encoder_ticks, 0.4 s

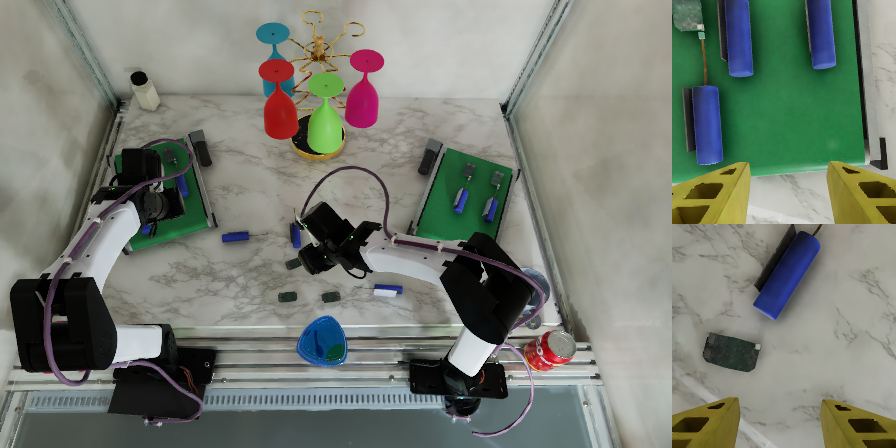R joints 54 98 57 -21 3 13, 251 6 57, 35 35 -87, 65 -76 -5, 41. L joints 6 74 50 -35 -7 -13, 316 350 117, 49 15 -86, 33 -94 2, 39. Camera -175 -30 946, 49 0 -87, 4 -100 3
2660,3158,2702,1813,2084,2191,41,2120,2895,2618,1645,1967,1900,39

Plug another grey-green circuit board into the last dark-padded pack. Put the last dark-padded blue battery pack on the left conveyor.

2613,3061,2590,1940,1922,2012,42,1929,2897,2613,1603,1875,1743,40
